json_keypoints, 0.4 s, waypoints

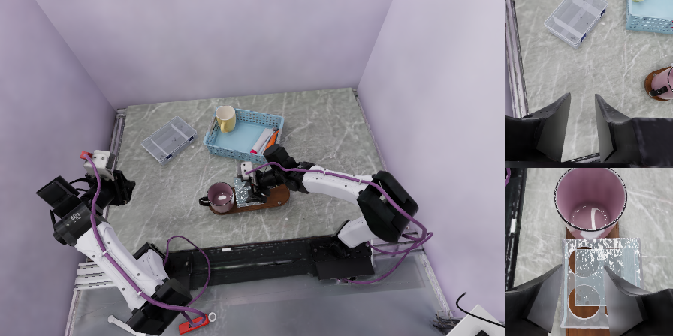R 199 -2 111, -2 85 -53, 100 4 1, 51. L 207 347 260, 85 -21 -48, -23 -97 2, 34. Camera -148 -1 940, 47 -3 -88, -10 -100 -2
{"right": {"points": [201.8, -103.4, 175.1, 163.1, -3.1, 110.9, 234.4, -0.5, 111.8]}, "left": {"points": [105.0, 373.0, 317.6, 201.0, 321.2, 260.7, 213.5, 373.4, 259.7]}}

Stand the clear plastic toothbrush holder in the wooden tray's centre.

{"right": {"points": [199.7, -105.0, 173.2, 179.9, -4.8, 108.5, 209.6, -3.5, 108.3]}, "left": {"points": [105.1, 373.0, 317.6, 201.0, 321.0, 260.8, 213.7, 373.6, 259.8]}}
